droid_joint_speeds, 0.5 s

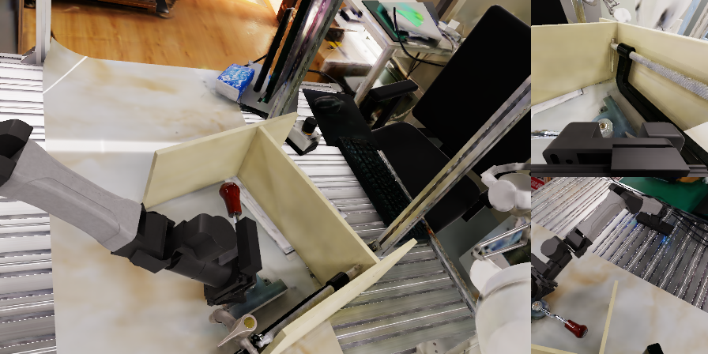R joints -16 150 119 4 -5 -3, 660 -181 33, 87 -17 -46, -19 -98 0, 19. Camera 325 -509 765, 45 57 -68, 89 -30 34

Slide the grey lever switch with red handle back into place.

[-0.03, 0.14, 0.29, -0.17, -0.17, -0.08, 0.73]
